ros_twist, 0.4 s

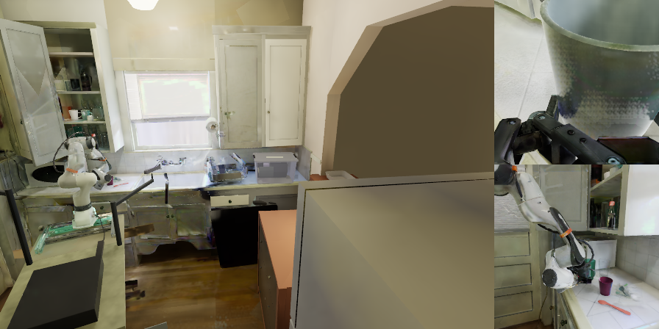R 636 -12 49, 80 45 -40, 49 -87 1, 89. Camera -2258 -447 1061, 88 -37 -31, -39 -92 0

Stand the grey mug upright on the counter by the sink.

twist: {linear: {x: -0.001, y: 0.000, z: -0.036}, angular: {x: 0.00, y: 0.00, z: -0.01}}
gripper: {position: 0.049}
